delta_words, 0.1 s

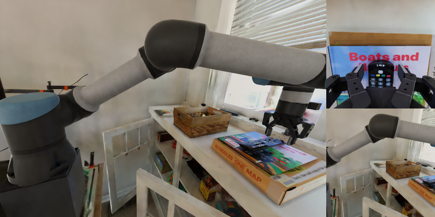R 497 210 407, 1 100 1, 32 1 -95, 62. Camera 303, 2 27 96, 100 -6 0

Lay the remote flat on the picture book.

R left 1 up 9 ccw 1 open 1
